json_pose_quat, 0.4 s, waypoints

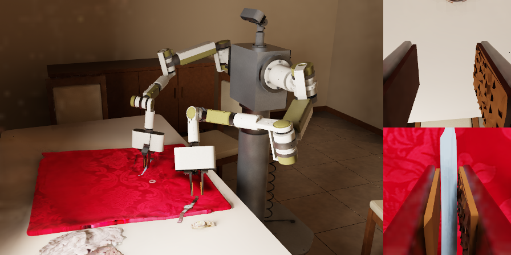R 551 -24 46, 11 1 -99, 85 -53 9, 9. L 473 441 131, 12 49 -86, -97 25 1, 30. Camera 943 1678 867, -32 -88 -34, -94 34 0
{"right": {"position": [0.551, -0.024, 0.046], "rotation": [0.022, 0.872, 0.486, 0.049], "gripper": 0.009}, "left": {"position": [0.473, 0.441, 0.131], "rotation": [0.203, -0.590, 0.765, 0.162], "gripper": 0.030}}

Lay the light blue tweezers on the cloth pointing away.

{"right": {"position": [0.580, -0.021, 0.042], "rotation": [0.013, 0.956, 0.282, 0.076], "gripper": 0.002}, "left": {"rotation": [0.203, -0.590, 0.765, 0.161], "gripper": 0.029}}
